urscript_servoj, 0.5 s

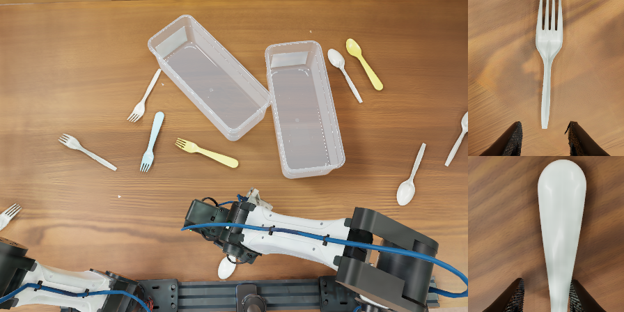R joints 69 102 56 -41 0 100, 111 25 13, 1 3 -100, -53 -84 -3, 30. L joints 67 108 85 -67 0 98, 130 571 94, -1 -1 -100, -49 -87 1, 32. Camera 21 29 903, 31 0 -95, -2 -100 0
servoj([1.1964, 1.7795, 0.9719, -0.7243, 0.0012, 1.7475]) # right
rq_move(173) # right
servoj([1.1615, 1.8864, 1.4798, -1.1639, 0.0031, 1.7067]) # left
rq_move(167) # left

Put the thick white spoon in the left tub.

servoj([1.1920, 1.7826, 0.9353, -0.7195, 0.0049, 1.7434]) # right
rq_move(255) # right
rq_move(168) # left
